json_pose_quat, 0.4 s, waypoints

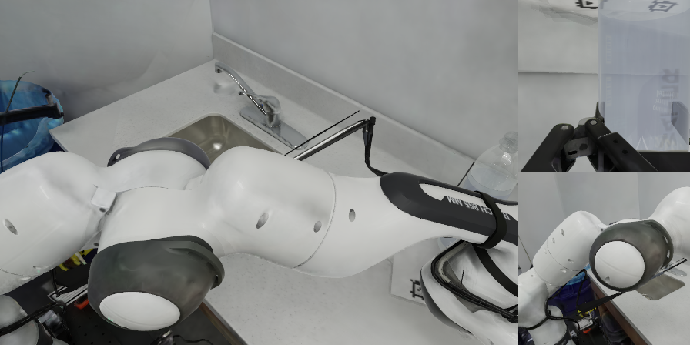R 721 -450 136, 86 45 -25, -47 88 -2, 65. Camera 97 -469 690, 53 48 -70, 68 -74 0
{"arm": {"position": [0.721, -0.450, 0.136], "rotation": [0.596, -0.197, 0.766, 0.138], "gripper": 0.065}}

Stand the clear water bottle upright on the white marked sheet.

{"arm": {"position": [0.726, -0.453, 0.122], "rotation": [0.609, -0.184, 0.757, 0.149], "gripper": 0.025}}
